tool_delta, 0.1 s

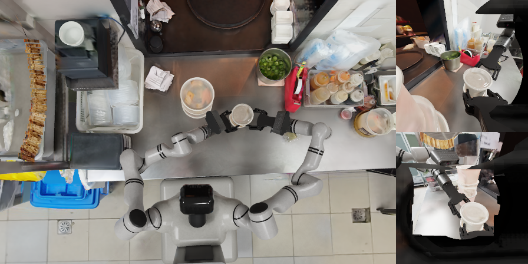R 250 1418 199, -75 61 24, 30 0 95, 62. L 168 1419 193, 70 61 36, 45 0 -89, 62. Camera 1537, 1 100 10, 100 -1 0

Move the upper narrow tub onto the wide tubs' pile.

R504500499500500500500 L504502498499501500500
